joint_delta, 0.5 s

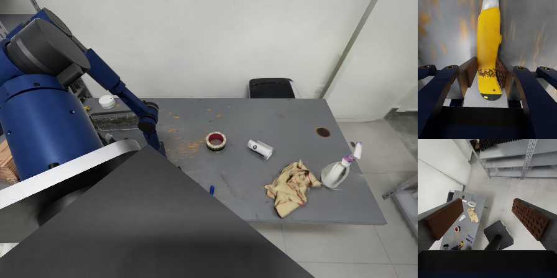R joints 98 -11 -121 -54 -139 -78, 254 -503 769, 59 2 -81, -51 -76 -39, 75. L joints 60 26 -93 113 -27 7, 224 526 17, 0 0 -100, 81 58 0, 31. Torso joints 282. Base. Head 40 51. Camera 6 39 871, 47 41 -78, 65 -76 -1

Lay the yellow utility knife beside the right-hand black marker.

L493474470496492500469 B500500500 E499500
